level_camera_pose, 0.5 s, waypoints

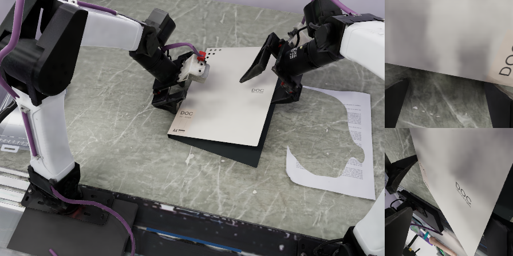R 152 588 419, -59 78 20, 72 62 -32, 81. L -34 694 467, 59 80 -11, -19 0 -98, 90. Camera 712, 0 88 47, 100 0 0
R538647355441578520572562468081 L492674367559580489481500402090

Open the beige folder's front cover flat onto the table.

R534641357429565526560576475080 L491675366558581488481499402090
